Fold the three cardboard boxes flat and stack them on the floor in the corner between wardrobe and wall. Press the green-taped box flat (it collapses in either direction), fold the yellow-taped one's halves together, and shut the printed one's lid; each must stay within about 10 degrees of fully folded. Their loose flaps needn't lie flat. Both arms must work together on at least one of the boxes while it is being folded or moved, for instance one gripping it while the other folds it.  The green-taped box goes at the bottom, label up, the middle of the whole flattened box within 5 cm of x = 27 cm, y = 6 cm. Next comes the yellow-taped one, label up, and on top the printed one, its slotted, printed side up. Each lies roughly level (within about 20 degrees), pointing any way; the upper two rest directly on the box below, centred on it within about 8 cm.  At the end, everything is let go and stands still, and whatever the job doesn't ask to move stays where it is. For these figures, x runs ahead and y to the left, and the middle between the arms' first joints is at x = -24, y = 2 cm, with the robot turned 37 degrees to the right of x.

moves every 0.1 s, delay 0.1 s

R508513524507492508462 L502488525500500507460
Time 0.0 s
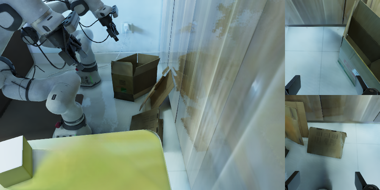C542 R442613420551586502506499400088e327634433 L460649554548587503506501400088e321632563

R516526548513483515462 L504476550500500514460
R523529559513482517464 L506466565499499518460
R521525557509485514475 L506466561500500516460
R515524559506487512485 L503469556499501514460
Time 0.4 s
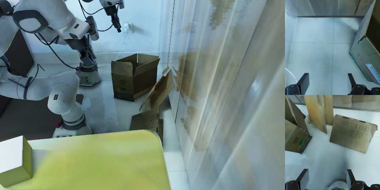C542 R448624442527593527528519406055e332623427 L463638577529596504506502400055e331612561

R516525559504488511500 L502470557497500514460
R518525559501490510500 L503479540498500510460
R516524559499490509500 L503487521499500505466
R515523560498491507500 L498496504500500501476
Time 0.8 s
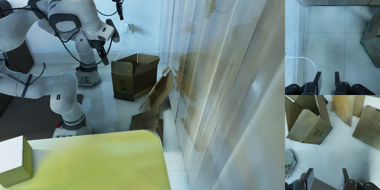C542 R455635467507595532540526412050e341609423 L464629594515599501506500400014e344597563

R516523560497492506500 L497499503500500500486
R515523560495493504500
R515523561494493503500
R515523560493494502500
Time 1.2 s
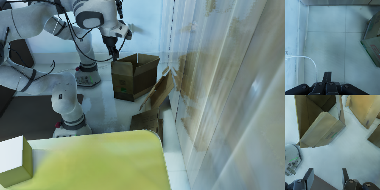C542 R461646492497597525549523416050e356594426 L463629594515599500506499400001e344596563

R516523560492494501500
R516523560491495499500
R516523559489495498500
R516523555488495497500
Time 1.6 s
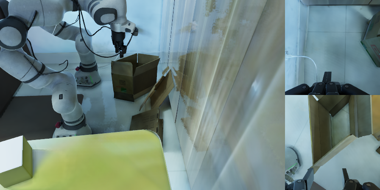C542 R466657517496599512556512418050e375583435 L463629595515599500506500400001e344596563

R517522554488496496500
R512513533493498497500
R506505516497500498500
R503498500
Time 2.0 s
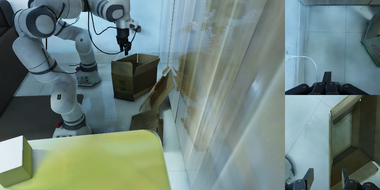C542 R471663531499600501559501419050e391579444 L463629595515599501506500400001e344597563

hold
hold
hold
hold
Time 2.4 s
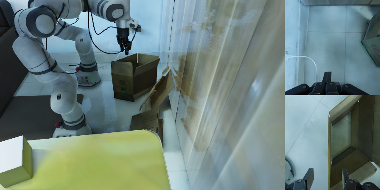C542 R471663532500600500559500419050e392579444 L463629595515599501506500400001e344597563

hold
R500520500
R501540501
R502551502500501500500
R502544502
R501528501
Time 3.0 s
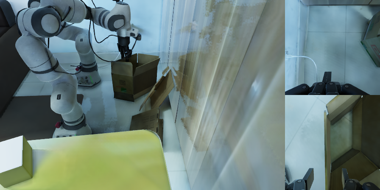C542 R471680532499600500558500419050e395578445 L463629595515599501506500400001e344597563

R500521501
R501510501
R501504501
R501500501500501500460
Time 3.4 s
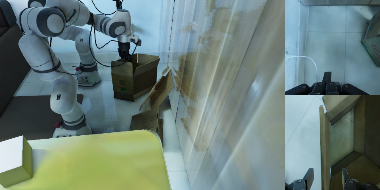C542 R471685532500600500558500419050e398578446 L463629595515599501506500400001e344597563

R500500501500501500460
R500500500500500500460
R500501500500500500464
R500501500500500500474
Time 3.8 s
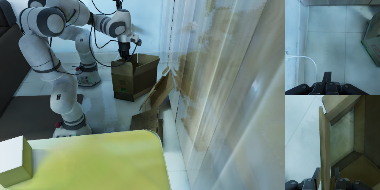C542 R471685532500600500558500419016e398578446 L463629595515599501506500400001e344597563

R500501500500500500484
R500500500500500500495
hold
hold
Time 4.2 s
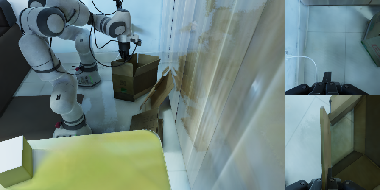C542 R471685532500600500558500419004e398578446 L463629595515599501506500400001e344597563

hold
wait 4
R503484497
R505467494
R504460494
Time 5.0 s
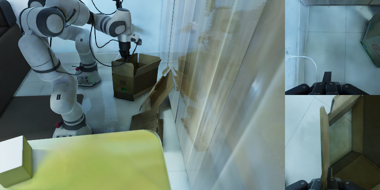C542 R474679531501600500558500418004e397578445 L463629595515599501506500400001e344597563

R500468496
R499487498
R499496500
R498499501
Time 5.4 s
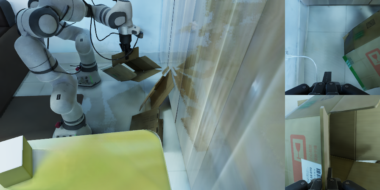C542 R474672529500600500558500418004e393578444 L463629595515599501506500400001e344597563

R498499502
R499498501
R499498501
R498499501
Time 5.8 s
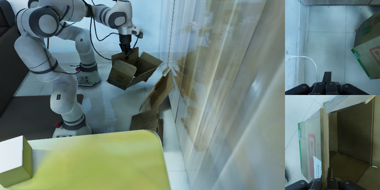C542 R474672529500600500558500418004e393578444 L463629595515599501506500400001e344597563

hold
hold
hold
hold
